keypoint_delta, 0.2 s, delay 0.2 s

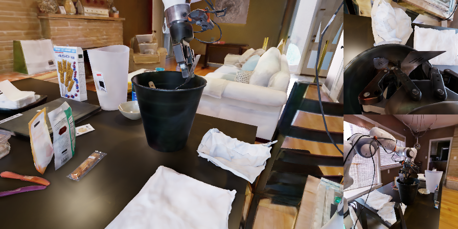R 65 165 707, 23 91 -35, -40 -24 -88, 54. Camera 471, 2 41 91, 100 -4 0

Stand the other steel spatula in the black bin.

R480605510504487483538512551
